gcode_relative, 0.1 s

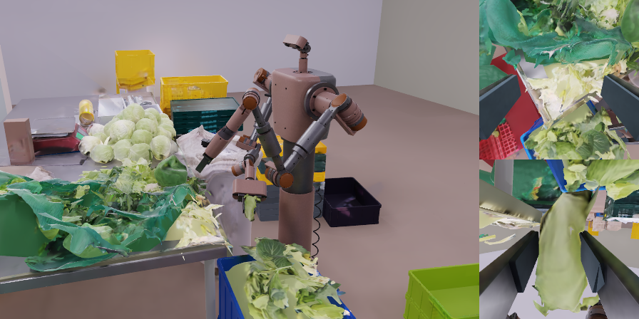R 374 292 38, 35 88 -33, -94 34 -9, 37. L 579 366 290, 48 -34 -81, -59 -81 -1, 77. Camera 942 1740 825, -32 -88 -34, -94 34 0

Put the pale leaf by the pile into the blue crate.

T1 G91 G1 X-0.2 Y0.0 Z-1.6 A0.2 B0.4 C-0.1 S31.8
T2 G91 G1 X0.0 Y0.0 Z0.0 A0.0 B0.0 C0.0 S77.5
